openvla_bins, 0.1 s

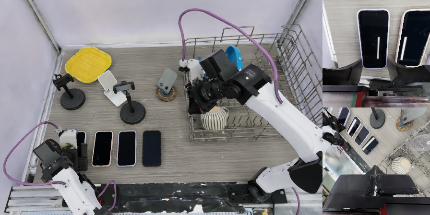R 98 6 779, -54 19 82, 67 -50 55, 0. L -344 212 949, -10 -8 99, 100 0 10, 75. Camera 945, -3 -50 -87

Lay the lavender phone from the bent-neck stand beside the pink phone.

130 129 125 129 128 128 0 128 128 129 125 130 127 104
